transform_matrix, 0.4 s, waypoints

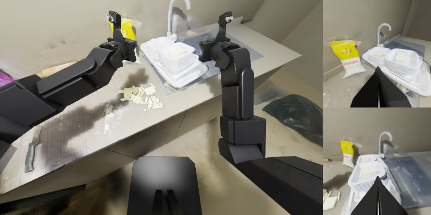R 667 -143 220, 92 34 -21, 35 -94 0, 0. L 666 140 221, 91 -35 -21, -36 -93 0, 0. Base. Camera 218 25 461, 50 0 -87, 0 -100 0
right matrix: 0.198 0.347 0.916 0.667 0.074 -0.938 0.339 -0.143 0.977 0.001 -0.212 0.220; gripper: 0.000
left matrix: 0.196 -0.355 0.914 0.666 -0.073 -0.935 -0.348 0.140 0.978 0.001 -0.209 0.221; gripper: 0.000
base: 0.000 0.000 0.000

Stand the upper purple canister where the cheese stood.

right matrix: 0.198 0.347 0.917 0.667 0.074 -0.938 0.339 -0.143 0.977 0.001 -0.211 0.220
left matrix: 0.195 -0.355 0.914 0.666 -0.072 -0.935 -0.348 0.140 0.978 0.002 -0.208 0.221
base: -0.004 0.019 0.036
